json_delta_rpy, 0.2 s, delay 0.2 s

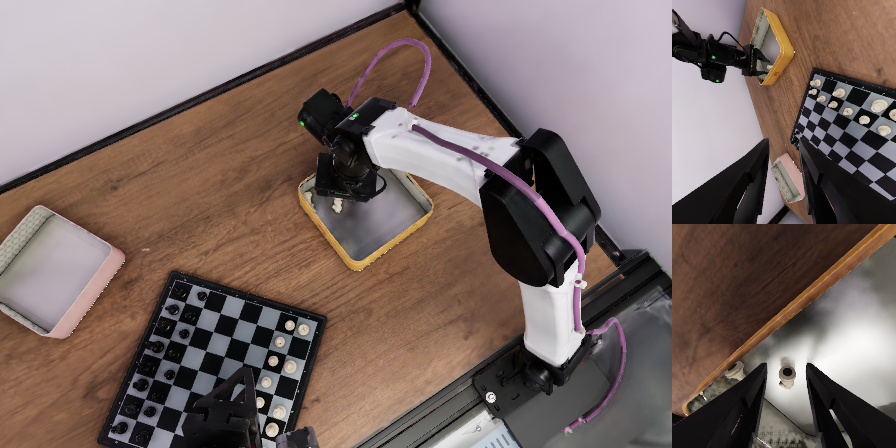R 423 -192 25, 13 8 -99, -58 -80 -14, 39. L 197 79 206, 59 -49 -65, -57 32 -76, 29. Camera 152 -9 750, 29 -19 -94, -52 -86 2

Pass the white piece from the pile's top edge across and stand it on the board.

{"right": {"position": {"x": -0.9, "y": -1.6, "z": 17.5}, "rotation": {"roll": 0.0, "pitch": -0.3, "yaw": 0.0}, "grip": 0.12}, "left": {"position": {"x": 1.0, "y": -2.6, "z": -1.3}, "grip": 0.36}}
